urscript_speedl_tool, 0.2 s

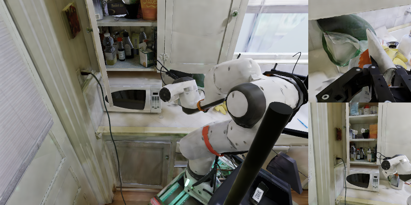R 219 622 945, 49 39 78, 86 -5 -51, 17. Camera 940, 0 62 78, 100 0 0

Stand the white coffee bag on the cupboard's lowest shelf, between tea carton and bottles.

speedl(in_tool([0.122, -0.176, -0.147, 0.37, 0.03, -0.21]), a=5)
rq_move(254)
